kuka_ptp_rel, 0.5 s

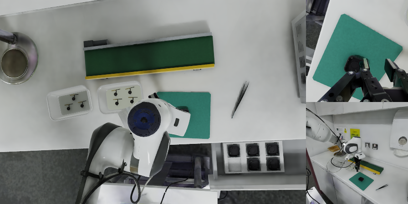R joints 0 -1 -12 -128 0 127 50, 506 -109 91, -1 -1 -100, 89 46 -1, 34. Camera 549 -210 917, -1 17 -99, 0 -99 -17

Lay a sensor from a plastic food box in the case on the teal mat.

PTP_REL {A1 4.50, A2 2.14, A3 3.57, A4 1.48, A5 0.60, A6 0.84, A7 -25.00}
GRIP(29.7)
